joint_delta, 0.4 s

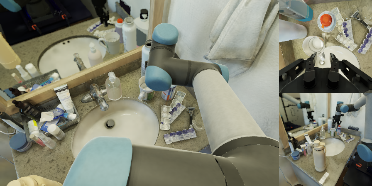R joints -222 -73 102 -125 -86 52, 539 -286 177, 12 -1 -99, -99 8 -12, 38. Camera 185 19 806, 45 -30 -84, -53 -85 2

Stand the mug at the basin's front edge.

R495538497465503508501
